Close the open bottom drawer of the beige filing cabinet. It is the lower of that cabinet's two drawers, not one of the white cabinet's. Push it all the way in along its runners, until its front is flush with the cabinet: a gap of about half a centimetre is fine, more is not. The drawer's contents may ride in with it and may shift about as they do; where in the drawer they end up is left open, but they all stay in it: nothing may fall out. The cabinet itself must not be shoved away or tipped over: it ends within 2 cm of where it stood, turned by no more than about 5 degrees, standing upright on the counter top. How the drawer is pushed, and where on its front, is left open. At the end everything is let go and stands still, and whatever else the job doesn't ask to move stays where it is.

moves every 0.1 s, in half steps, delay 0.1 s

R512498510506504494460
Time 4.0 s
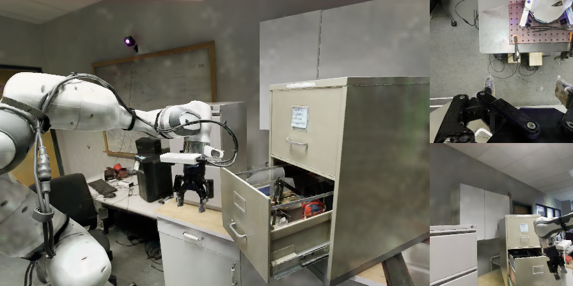C513 R476590406488594469417508555083e397513347

R521498519513510485460
R535496530522516476460
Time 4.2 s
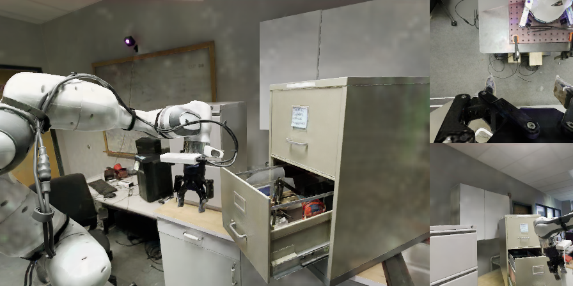C513 R476590407489595470417508556076e397513347

R541494536531522470460
R545494537536524465460
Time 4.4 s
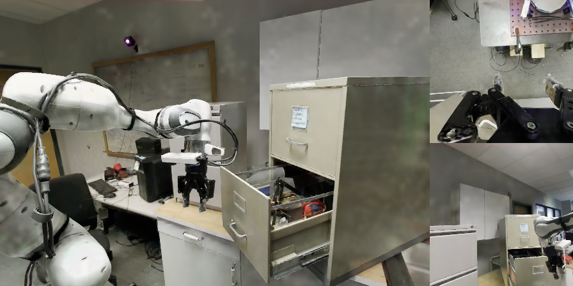C513 R480589409493596474419510558058e396513347

R543496537539526464460
R542496539539526464460
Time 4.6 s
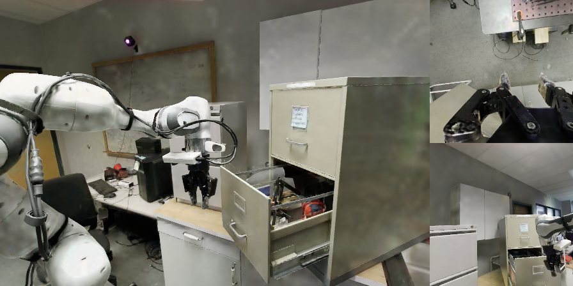C513 R484588413501598482424512563041e395514345

R542498540539526464463
R543498543539526464472
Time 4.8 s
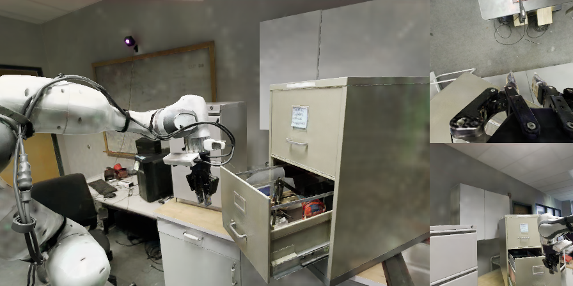C513 R488588416509599490429513569023e392515343

R547498544539526464481
R547498542537526463490
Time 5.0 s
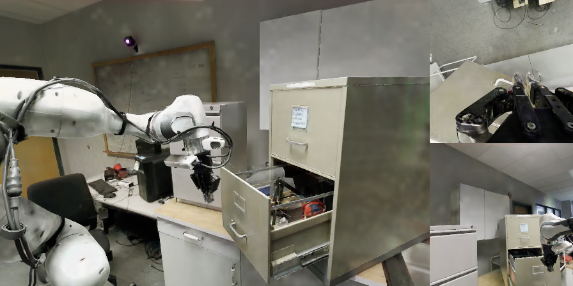C513 R492587420517599499434512574006e390516342

R550498541535526463500
R551498537533526462500
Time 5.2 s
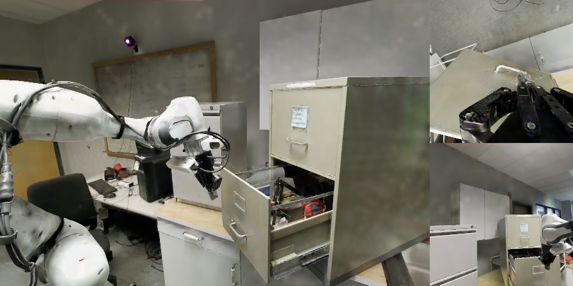C513 R496586424525596507439510579000e389516341

R552498533533526462500
R552498529533524462500
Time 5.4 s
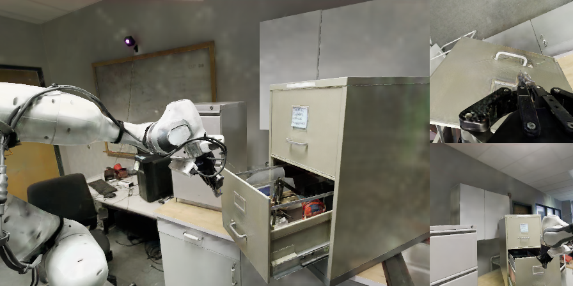C513 R500586428534593514445508583000e388516341

R550498526533524462500
R548500521530522465500
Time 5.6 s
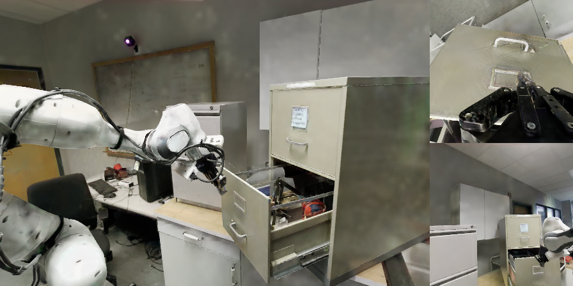C513 R505585432543588519451505587000e386516342

R547500517527522469500
R544504514517516478500
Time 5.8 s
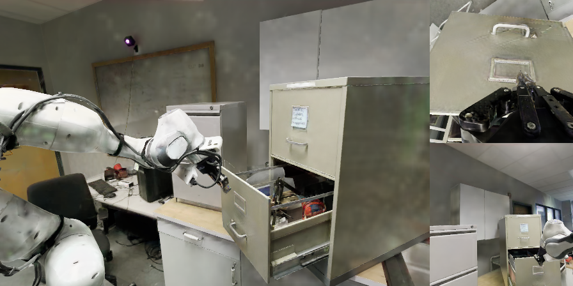C513 R509585434552582524456502590000e385516344

R542506513509510486500
R544506514504506493500
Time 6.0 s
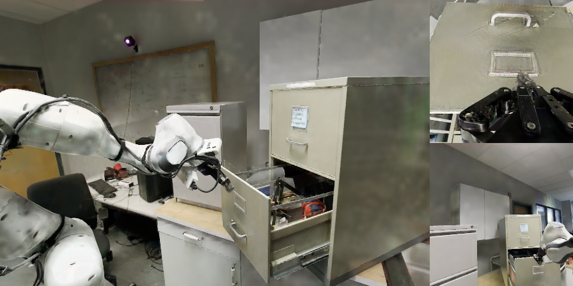C513 R511585435557579525459500591000e385516347

R548502515502504494500
R551498516
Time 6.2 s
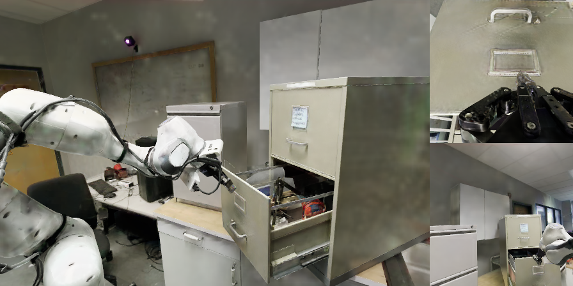C513 R513585436557578526460499592000e386515349

R553496519
R562496524
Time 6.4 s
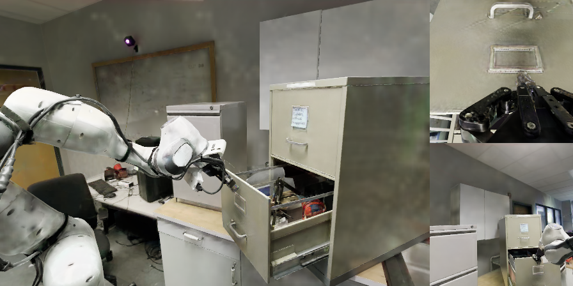C513 R516586437558578525460499592000e388514350

R571496527
R592496535
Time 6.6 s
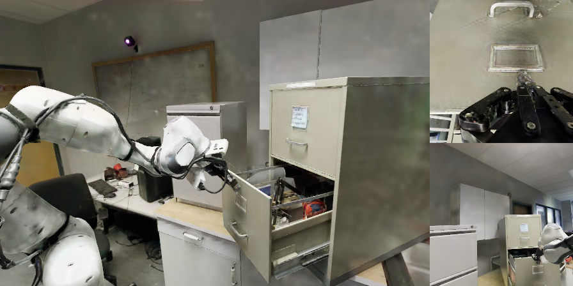C513 R518586437558578525461500592000e390513352

R608496543
R625496550
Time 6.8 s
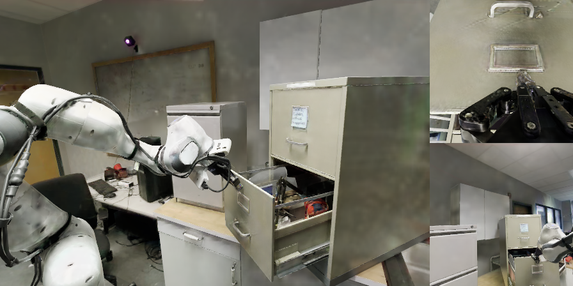C513 R521586439557578525461500592000e393512354

R636496555
R623498549502498494500
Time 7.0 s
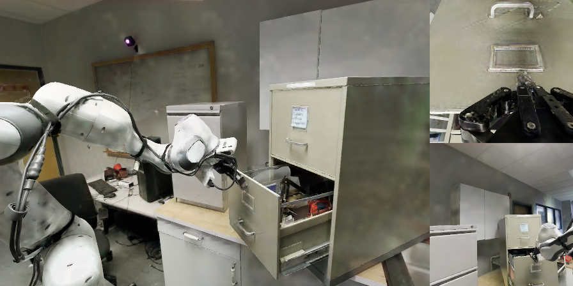C513 R526586441557578524462500592000e398511357

R626498552502498494500
R626498552502496494500
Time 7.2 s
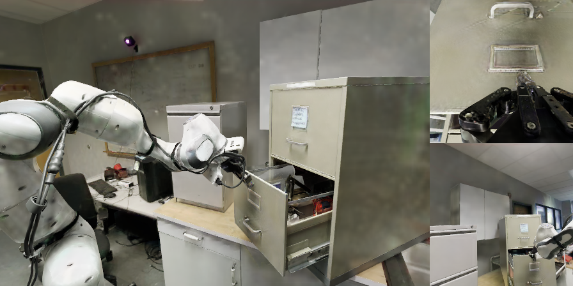C513 R532586443558578524462500593000e404510361

R615498549502496494500
R618498550502496494500
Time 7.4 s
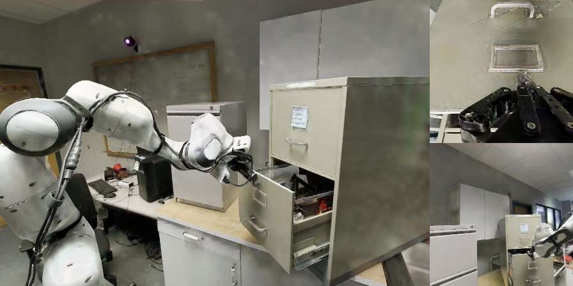C513 R538586446558578523462500593000e409510365

R622498551504496495500
R613498548504496495500
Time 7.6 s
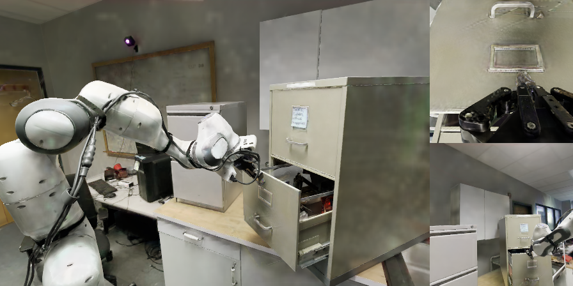C513 R544586448558578523462501593000e414510368

R618498552504496495500
R624498554502496494500
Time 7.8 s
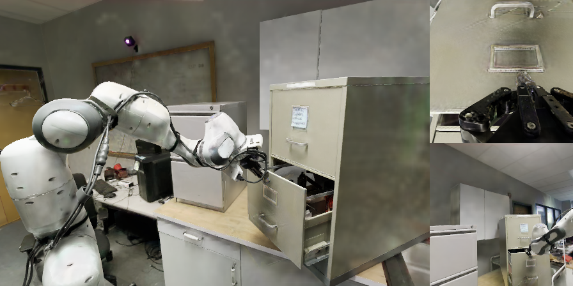C513 R549586451558578523462500593000e419511371

R614498551501496496500
R618498552
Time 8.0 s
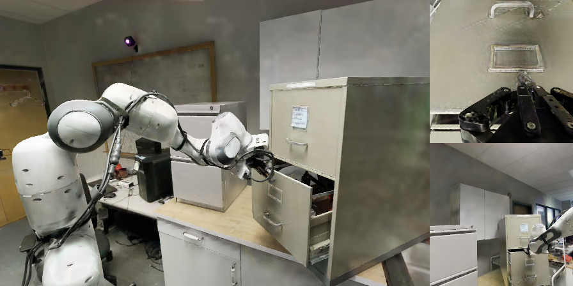C513 R555586453558578524462500593000e423512375

R622498553
R618498552
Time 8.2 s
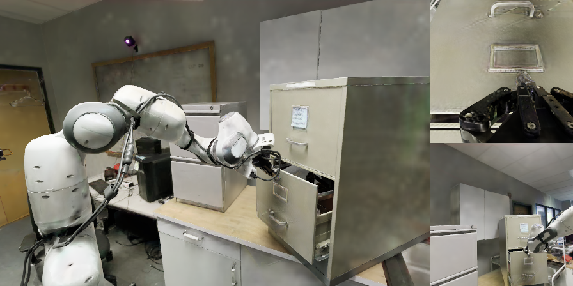C513 R561586455558578524462500592000e428514378

R614500551
R604500548
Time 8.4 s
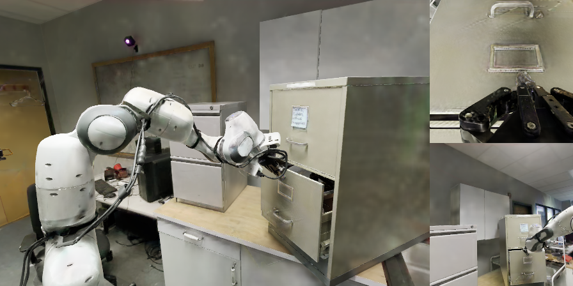C513 R567585458558578524462500592000e433516381

R595500545
R584500539
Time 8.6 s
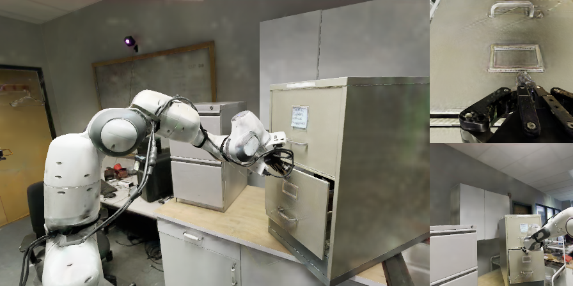C513 R573585460558578524462500592000e437518384

R575500536
R565500533
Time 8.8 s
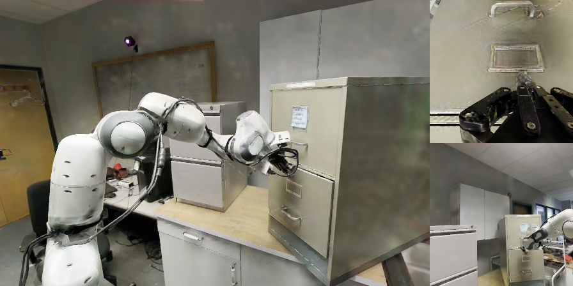C513 R576585461559578524462500593000e440519386

R558500529
R554500528
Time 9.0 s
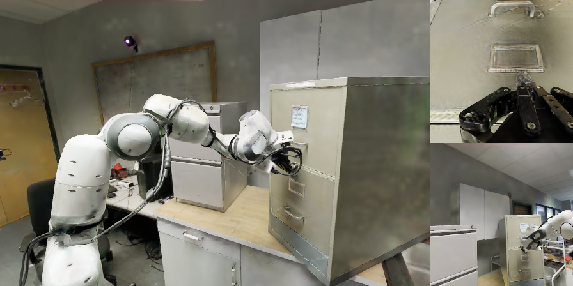C513 R580586463559578523462501593000e443521387

R500500500500500500500
hold
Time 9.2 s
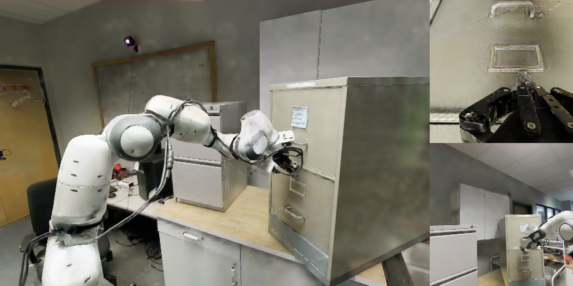C513 R581586463558578523462501593000e444522388

hold
hold
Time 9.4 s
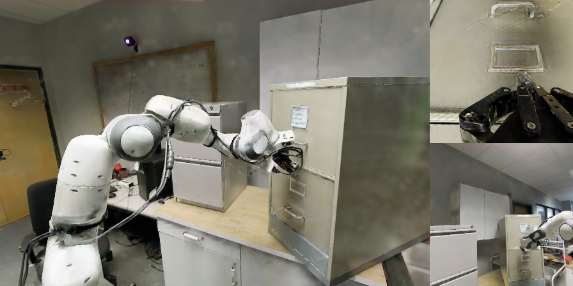C513 R581586463558578523462501593000e444522388

R485494493
R471490487
R445480476501500498540
R422474467501500498540
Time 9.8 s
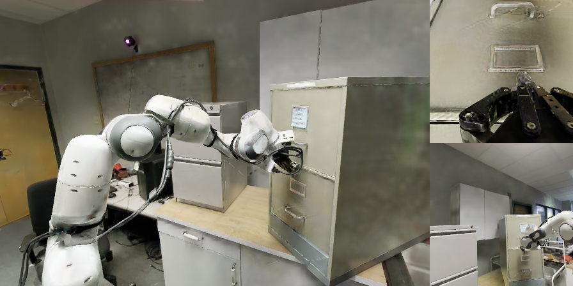C513 R580585463558578523462501593001e443522388

R421474465501500498540
R420474462500500500540
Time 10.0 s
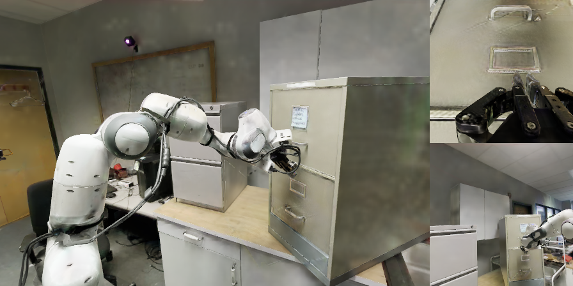C513 R578584463558578523462501592011e441520387

R426480462500502500540
R432486462500502500540
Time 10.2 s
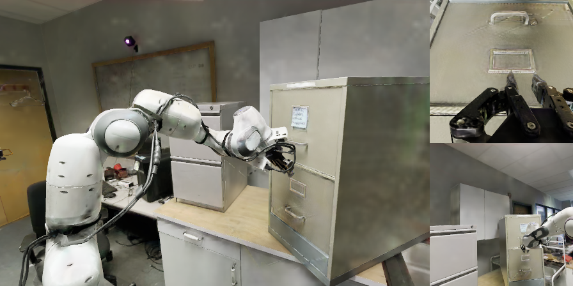C513 R572581461558578524462500592031e437518384

R439490466500502500540
R451494470500502500539
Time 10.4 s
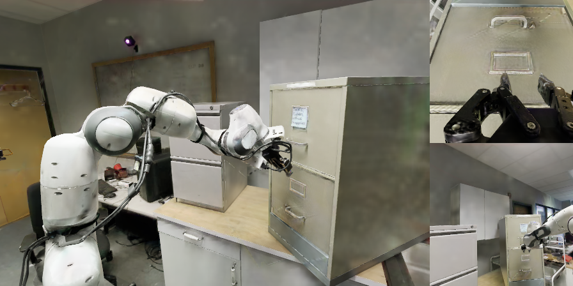C513 R569580459558578524462500592048e434516382

R458496474499502497531
R461496477499502497523
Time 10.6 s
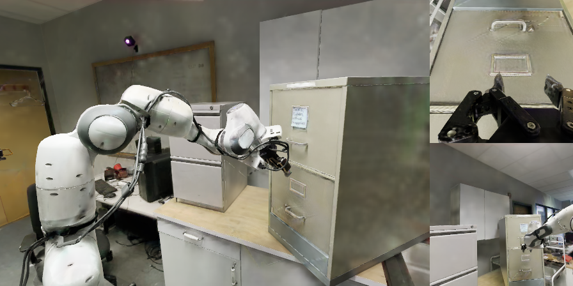C513 R566579458558578524462500592065e431515380

R465496478501502498514
R464494480501500498506
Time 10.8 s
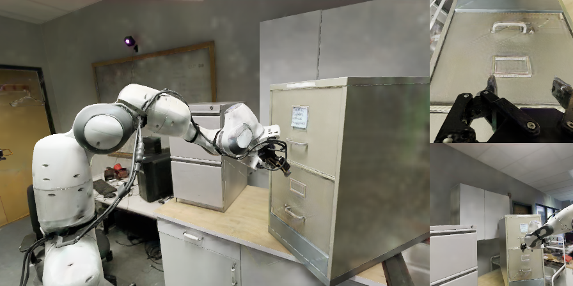C513 R565579457558578523462501592080e430514379

R471494480
R472496483
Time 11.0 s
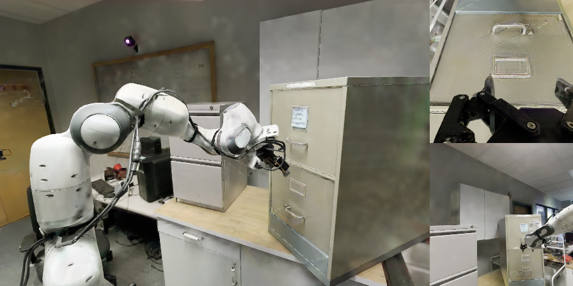C513 R564579457558578523462501592083e429514378

R472496483
R476498484
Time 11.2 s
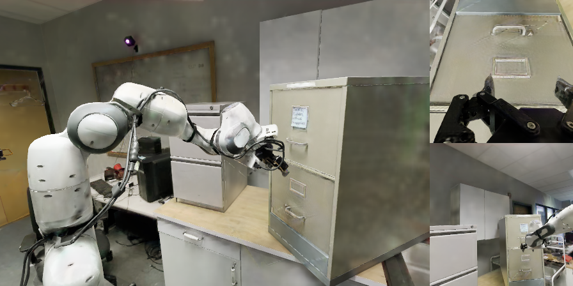C513 R563578456558578523462500592083e428514378

R479498487
R483498488
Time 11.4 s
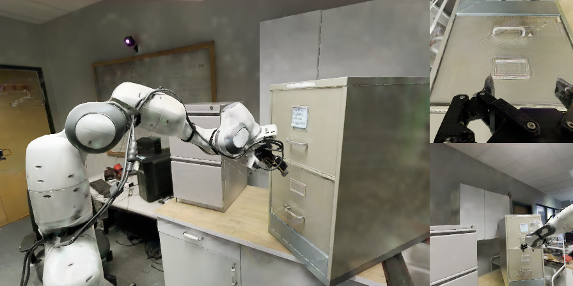C513 R562578456558578524462500592083e427513377

R485498489
R487498489
